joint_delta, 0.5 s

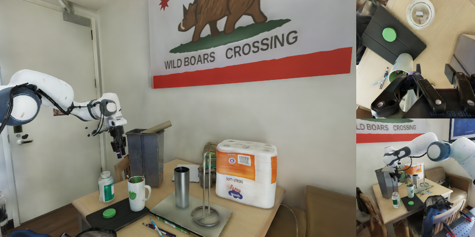R joints 19 45 5 -62 -13 108 78, 724 248 262, 8 -12 -99, 81 58 0, 50. Camera 218 -619 569, 75 65 -11, 66 -75 -2

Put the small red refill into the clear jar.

R497540503560520479477500
